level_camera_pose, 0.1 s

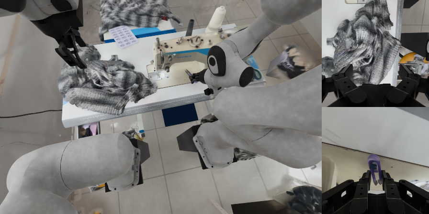R 190 621 398, -31 79 52, -86 0 -51, 19. L -265 341 300, 0 100 3, 21 3 -98, 85. Camera 660, 0 95 32, 100 0 0
R548655350469579552414500449019 L434585325500600503521503402085

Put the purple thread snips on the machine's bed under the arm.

R545656352469579552413499450000
